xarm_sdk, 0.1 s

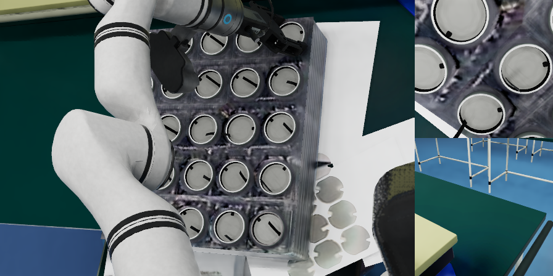R 430 -317 200, 79 23 -58, 28 -96 1, 62. L 487 152 94, 11 -32 -94, 94 35 0, 54. Camera -5 1 936, 39 32 -87, -20 -89 -42
right.set_servo_cartesian([429.6, -316.8, 200.0, 179.1, -54.9, 17.1])
right.set_gripper_position(850)
left.set_servo_cartesian([487.2, 152.2, 93.7, -179.7, 19.8, 110.3])
left.set_gripper_position(743)

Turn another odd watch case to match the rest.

left.set_servo_cartesian([487.5, 150.1, 94.6, -179.8, 20.0, 110.3])
left.set_gripper_position(736)
